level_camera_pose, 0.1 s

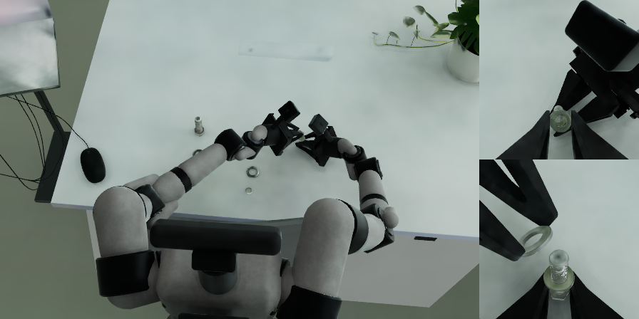R 176 1285 824, -77 46 44, 50 0 87, 17. L 159 1218 813, 78 49 39, 45 -1 -89, 19. Camera 1297, 0 86 51, 100 0 0
R544821456423546544550500587017 L540805453578549539545499411019

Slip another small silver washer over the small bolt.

R545822456423546544549500587000 L540805454578548539545500410015
